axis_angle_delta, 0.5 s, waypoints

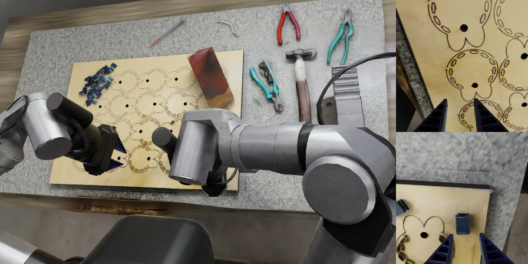R 267 -19 61, -1 -1 -100, -99 -12 1, 30. L 301 241 108, 0 1 -100, 99 -17 0, 30. Camera 143 -203 870, 28 29 -92, 8 -96 -27

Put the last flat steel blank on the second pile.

right position: 0.3 0.2 4.4; rotation: 0.38 -0.59 -0.71 1.0; gripper: 3.0
left position: 0.0 0.0 0.0; rotation: -0.40 0.37 -0.84 0.1; gripper: 3.0
